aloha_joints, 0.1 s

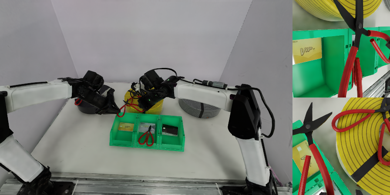R joints 52 123 110 -40 4 0, 356 34 162, 43 44 -79, 76 -65 6, 26. L joints -26 91 68 -36 32 -34, 307 155 161, 15 -66 -74, -7 -75 65, 8. Camera -170 7 662, 76 1 -65, 2 -100 1
[-0.451, 1.595, 1.181, -0.632, 0.553, -0.601, 0.09, 0.912, 2.142, 1.915, -0.696, 0.070, -0.005, 0.28]

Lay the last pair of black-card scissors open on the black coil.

[-0.451, 1.588, 1.191, -0.620, 0.563, -0.599, 0.00, 0.914, 2.092, 1.899, -0.675, 0.059, -0.006, 0.29]
